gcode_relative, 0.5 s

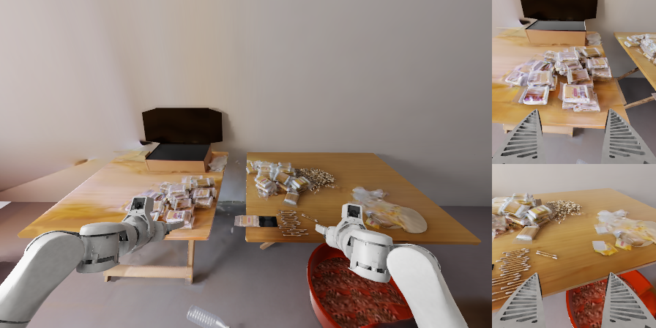R 542 -292 71, 73 -22 -65, -29 -96 0, 119. L 556 324 92, 76 3 -64, 4 -100 0, 119. Base. Camera 42 27 634, 87 1 -50, 0 -100 0

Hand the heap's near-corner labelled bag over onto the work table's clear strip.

M100 (base) 24.8 -2.1 0.0
